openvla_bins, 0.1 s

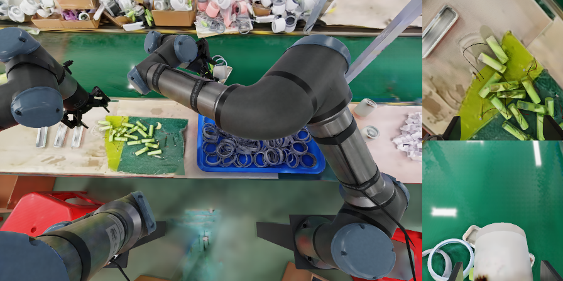R 24 -301 872, 70 6 71, 11 97 -20, 78. L -385 -75 673, 0 36 93, 71 -65 25, 81. Camera 747, 0 -36 -93

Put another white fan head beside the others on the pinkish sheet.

129 128 129 128 128 128 226 128 128 128 128 128 128 236
